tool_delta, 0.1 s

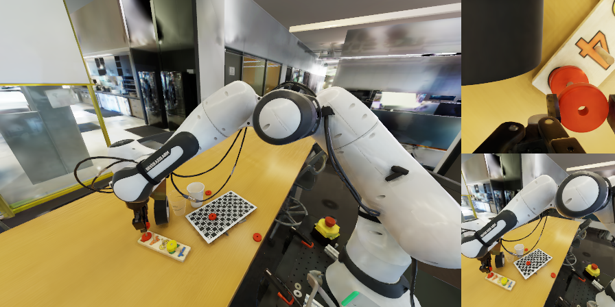R -321 525 435, 0 100 0, 33 0 -94, 36. Camera 609, 1 43 90, 100 -3 0

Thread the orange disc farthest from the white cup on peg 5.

R497498505500500500464
